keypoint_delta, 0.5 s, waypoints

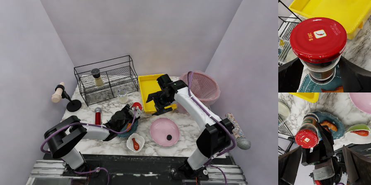R 75 648 408, -28 94 19, 37 29 -88, 81. L -39 740 445, 55 22 81, 68 44 -58, 65. Camera 846, 0 78 63, 100 0 0

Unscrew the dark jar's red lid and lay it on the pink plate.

R475479516482483507474497509 L517485503475461527529495477
